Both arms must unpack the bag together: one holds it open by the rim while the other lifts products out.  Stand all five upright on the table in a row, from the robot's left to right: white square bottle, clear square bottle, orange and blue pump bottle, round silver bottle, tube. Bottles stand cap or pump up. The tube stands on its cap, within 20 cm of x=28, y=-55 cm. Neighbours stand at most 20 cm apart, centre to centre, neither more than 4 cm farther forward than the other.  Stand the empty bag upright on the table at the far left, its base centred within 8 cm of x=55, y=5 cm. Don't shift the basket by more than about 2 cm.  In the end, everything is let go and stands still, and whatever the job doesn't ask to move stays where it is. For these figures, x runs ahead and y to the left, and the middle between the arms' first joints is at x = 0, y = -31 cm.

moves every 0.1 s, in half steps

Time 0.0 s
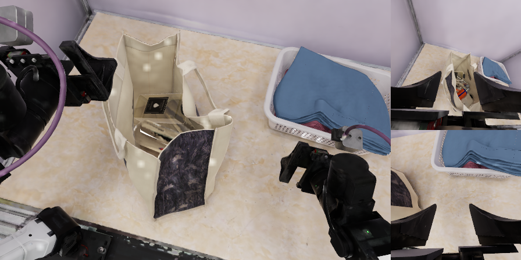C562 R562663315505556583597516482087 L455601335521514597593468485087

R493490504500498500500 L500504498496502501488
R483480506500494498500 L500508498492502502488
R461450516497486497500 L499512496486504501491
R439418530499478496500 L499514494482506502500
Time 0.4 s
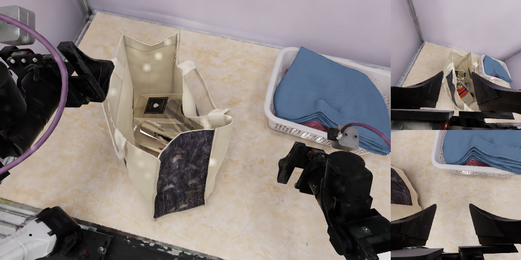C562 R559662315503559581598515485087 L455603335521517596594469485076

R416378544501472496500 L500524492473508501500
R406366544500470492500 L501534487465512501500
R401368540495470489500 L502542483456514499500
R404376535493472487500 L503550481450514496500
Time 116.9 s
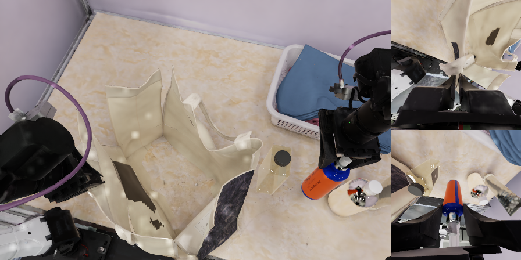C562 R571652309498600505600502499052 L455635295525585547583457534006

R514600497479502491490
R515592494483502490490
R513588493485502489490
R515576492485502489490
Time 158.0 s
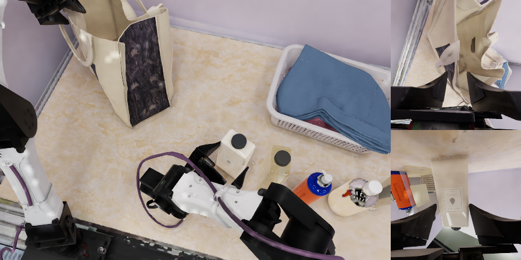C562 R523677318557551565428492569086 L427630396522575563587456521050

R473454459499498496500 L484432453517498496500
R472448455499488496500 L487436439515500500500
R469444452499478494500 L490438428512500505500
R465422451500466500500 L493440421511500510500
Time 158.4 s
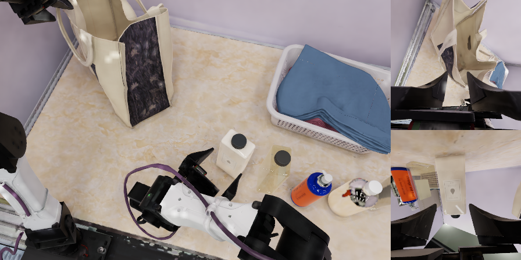C562 R517673312553551568424493565086 L425620387520569569587455519050

R465396451500458506500 L492448419508500515500
R471368468498472525500 L491462424504500516500
R475358484494490543500 L488474429498498517500
R483374496491502546500 L487490439494498516500
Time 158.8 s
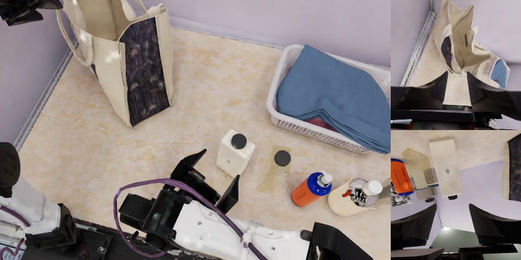C562 R512657307537557573420480557086 L425610377516564575590459516050

R489392497487508538500 L487500448491498515500
R502424493487506524500 L490508459490498511500
R510444491489506515500 L493510465490500509500
R515464492492504508500 L494514477491500506500
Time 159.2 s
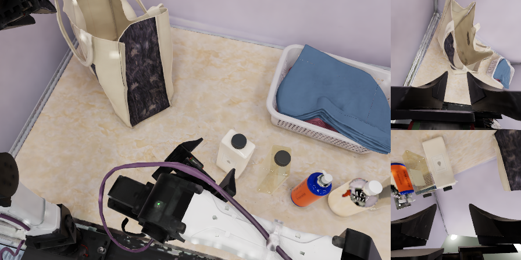C562 R509647307531566569425472560086 L424608372512565575591463517050

R513472493495502505500 L496516483491500504500
R512474497 L497516488490500502500
R510474498 L498514490492502502500
R508472500 L498514490492502502500
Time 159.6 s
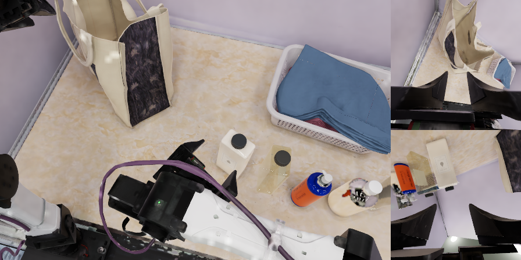C562 R510647306531568567426474562086 L424608371511566575592464518050

R508472500 L498514492492502502500
R506472500503500505500 L498512492494502501500
R504476501503500505500 L497510497
R502484501 L498506499
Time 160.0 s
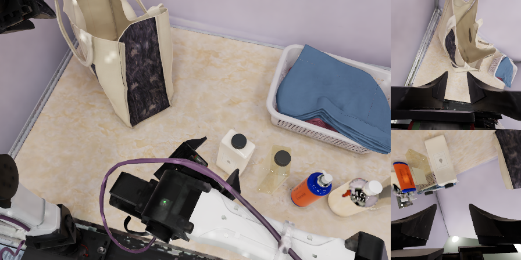C562 R511644306530568567427471561086 L424609370512567573592465518050

R500496502 L498504500
L499504502
R498506500 L499502502
R498504500 L499502502
R498504500 L499502502
R498504500 L499502502
R498504500 L499502502
R498504500
R498504500
R498504500
R498504500 L501502504
R498504500
R499504502
R500504502
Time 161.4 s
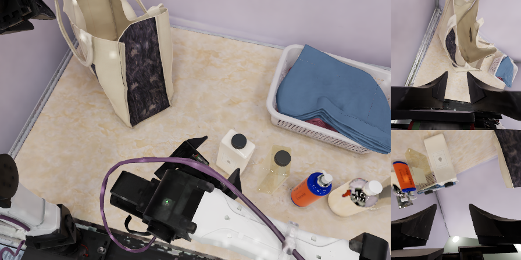C562 R511643306529568568427470561086 L423609369511568573592465518050

R500504502
R498504500
R498504500
hold
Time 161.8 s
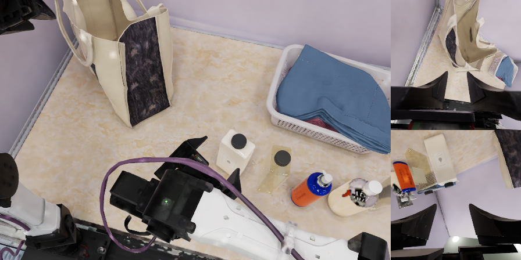C562 R511643306530568567427471562086 L423610370511568572592465518050

hold
hold
hold
hold
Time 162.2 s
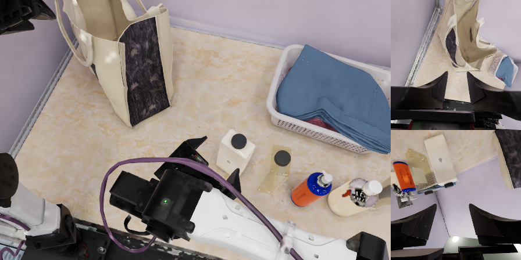C562 R511644306530568567427471562086 L423610370511568572592465518050

hold
hold
hold
hold
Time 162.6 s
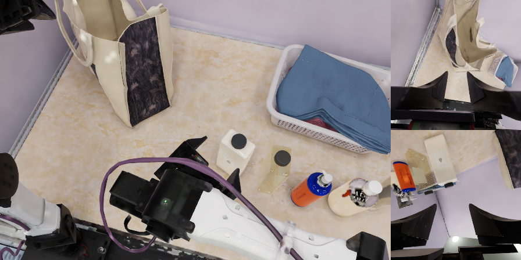C562 R511644306530568567427471562086 L423610370511568572592465518050

hold
hold
hold
hold
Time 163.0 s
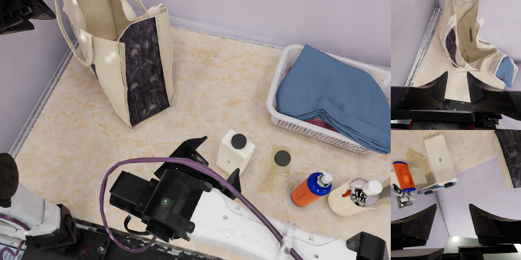C562 R511643306530568567427471562086 L423610370511568573592465518050

done
